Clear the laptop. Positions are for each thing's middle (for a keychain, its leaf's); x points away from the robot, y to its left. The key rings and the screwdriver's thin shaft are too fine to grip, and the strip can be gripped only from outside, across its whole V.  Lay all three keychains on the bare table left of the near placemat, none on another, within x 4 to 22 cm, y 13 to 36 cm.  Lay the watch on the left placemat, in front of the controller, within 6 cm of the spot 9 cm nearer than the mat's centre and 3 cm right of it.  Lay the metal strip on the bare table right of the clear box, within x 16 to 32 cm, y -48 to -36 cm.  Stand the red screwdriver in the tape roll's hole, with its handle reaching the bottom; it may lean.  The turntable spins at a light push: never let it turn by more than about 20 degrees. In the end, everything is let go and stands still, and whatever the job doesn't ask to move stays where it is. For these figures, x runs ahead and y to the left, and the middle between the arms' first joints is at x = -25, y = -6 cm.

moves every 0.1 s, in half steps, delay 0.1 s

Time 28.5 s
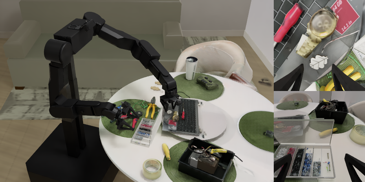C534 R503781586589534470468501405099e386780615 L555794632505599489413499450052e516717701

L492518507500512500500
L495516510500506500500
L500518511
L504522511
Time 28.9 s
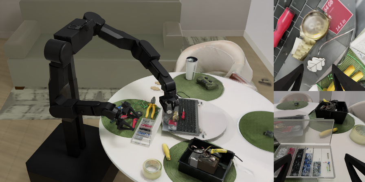C534 R503781586589534470468501405099e386780615 L554795631506599487410500457052e516717701

L502522510
L502522510500496500500
L497520503
L491520505
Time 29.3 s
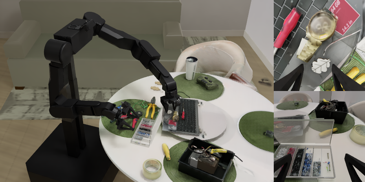C534 R503781586589534470468501405099e386780615 L556795632508599486410501456052e516717701

L491520505
L489520506
L489518506
L489518504
L489518504
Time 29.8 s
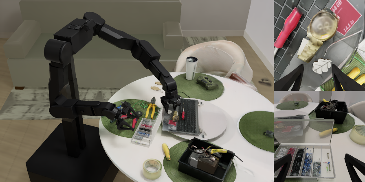C534 R503781586589534470468501405099e386780615 L557796633508599486410501456052e516717701

L491514503
L496506501
hold
hold
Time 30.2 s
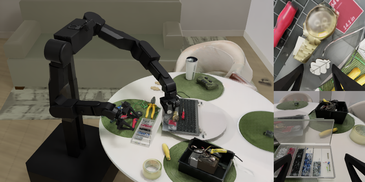C534 R503781586589534470468501405099e386780615 L555797633507599486410500456052e516718701

L500500500
L501498502
L501498502500500500460
L501498502500500500460
L501498502500500500462
L500498500500500500466
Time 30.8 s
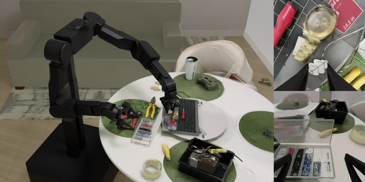C534 R503781586589534470468501405099e386780615 L555797633507599486410500456034e516718701

L500498500500500500466
L501498502500500500466
L510478503499500498490
L518458502498500494490
L529440532495498493490
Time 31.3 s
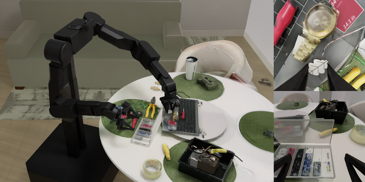C534 R503781586589534470468501405099e386780615 L555797633506599487410500456034e517718703

L541426566495494491490
L541440583495490493490
L524464576497492497490
L502482557496496500490
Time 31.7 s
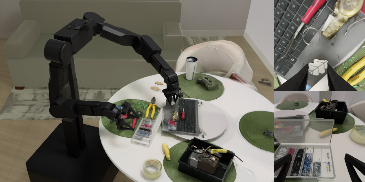C534 R503781586589534470468501405099e386780615 L561790648511599489413504450034e520715717

L498486554494498500490e498508571
L497492563496496501490e493512575
L500502577499492503490
L493500573498492501490
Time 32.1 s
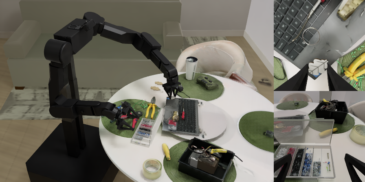C534 R503781586589534470468501405099e386780615 L562789660511599488415503447034e520715731

L488494566496492500490
L482496562496494501490
L466502557496492501490
L450502550496492501490
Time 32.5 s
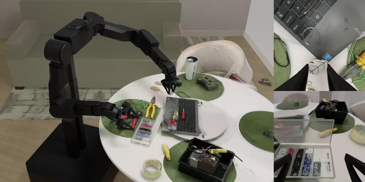C534 R503781586589534470468501405099e386780615 L560790675512599489419503441034e517716744

L439502542497496503490
L435500532496496501490
L433498527496496501490
L431500526496498501490
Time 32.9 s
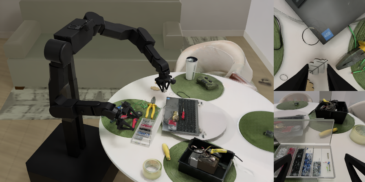C534 R503781586589534470468501405099e386780615 L549792684511599490423502436034e513718756

L431502527496498501490
L430502530497496499490e467518550
L433500531497496499490e467518548
L431512527495496504490
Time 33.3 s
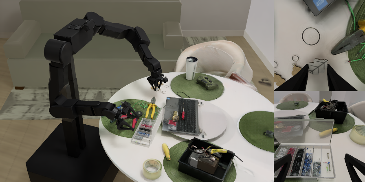C534 R503781586589534470468501405099e386780615 L537794691512599491426503432034e508721764

L441518530496494501490
L450520533498494501490
L465510521
L484514514498498501490
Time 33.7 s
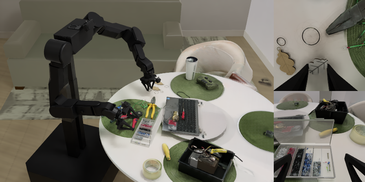C534 R503781586589534470468501405099e386780615 L526799697510599491429501429034e503724771

L495522510
L491530516500496500490
L497528520503494501490
L502522518
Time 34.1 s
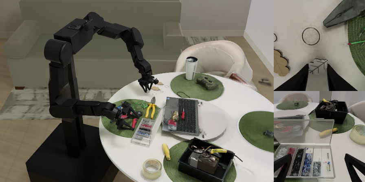C534 R503781586589534470468501405099e386780615 L523803698511599489430499429034e501726772

L506516515
L502516512
L502516512500496500490
L500518513
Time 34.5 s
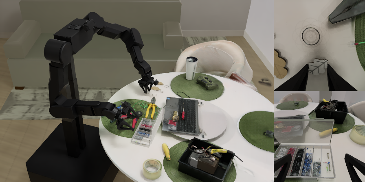C534 R503781586589534470468501405099e386780615 L523806699511599489431500428034e500727772

L500512513
L503508509
L507506506
L507506506502496499519
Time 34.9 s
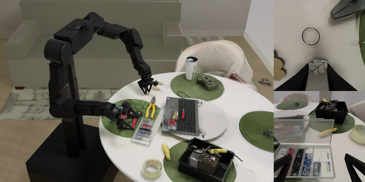C534 R503781586589534470468501405099e386780615 L523808700511599489431500427034e500728772

L504504505502498499519
L501502504500500500517
L503502503
L503502503
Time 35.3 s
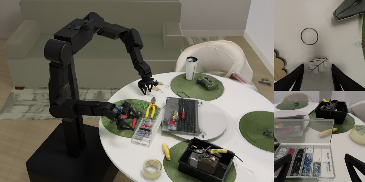C534 R503781586589534470468501405099e386780615 L523808701511599489432500427051e500728772

L501502504
hold
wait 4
L509476497500506500500
L518452491499512498500
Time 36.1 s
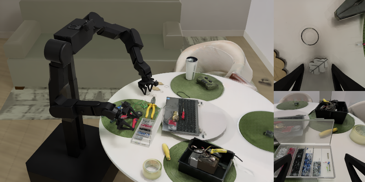C534 R503781586589534470468501405099e386780615 L523809701510599490431500427051e500728772

L544416475497518491500
L559388457493526488500
L556404439493528488500
L549434435494522489500
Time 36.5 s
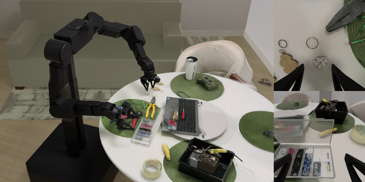C534 R503781586589534470468501405099e386780615 L528796697511599488422501438051e503722772

L542454429495520491500
L531472446495514493500
L534476447497512492500e520504463
L536482442500514494500e523506453
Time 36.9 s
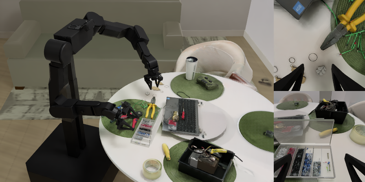C534 R503781586589534470468501405099e386780615 L534790687512598484414503448051e508719766

L544478418495516493500
L537472433493510494500
L541472444495508493494
L543478442497514492494
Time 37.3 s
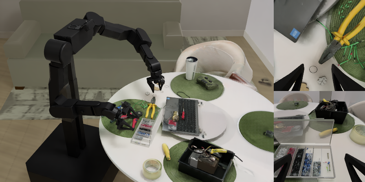C534 R503781586589534470468501405099e386780615 L538789677512598482410503457050e512721757

L548474423497516491500
L533474434495512493500
L532480443498510494500
L537486444500514494500
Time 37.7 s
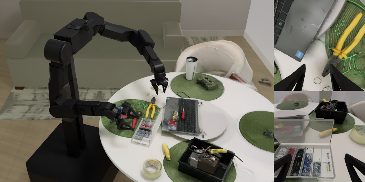C534 R503781586589534470468501405099e386780615 L544786666513597479406505466045e515719748

L547478425497516492500
L533474439497510492500
L534478447500508494500
L537482444500514494500
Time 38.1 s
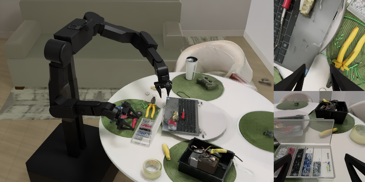C534 R503781586589534470468501405099e386780615 L549785655513596476403507475045e518718737

L548476427499516492500
L533472439497510492500
L536480446499508492500e506488440
L538492446500514494500
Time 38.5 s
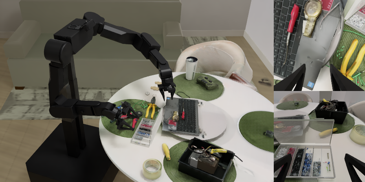C534 R503781586589534470468501405099e386780615 L554784645513596475401509486045e520715726

L543490431496510495500
L535476438497508492500
L532486459500508494500
L528506473500508494500
